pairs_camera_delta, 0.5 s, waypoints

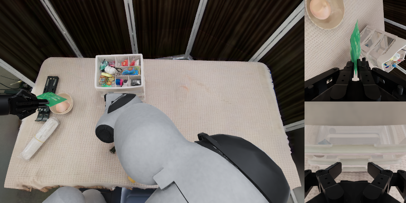R -143 2 818, 0 -30 95, 100 -3 -1, 55. L -446 8 669, 67 -3 74, 36 -86 -37, 7. Camera 847, -1 -37 -93

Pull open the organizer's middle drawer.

R: position x=+0 y=+17 z=-10 rotation rx=+0.2 ry=-0.3 rz=-0.5 grip=+1 | L: position x=-1 y=+2 z=-1 rotation rx=-0.8 ry=-0.1 rz=+0.5 grip=-6
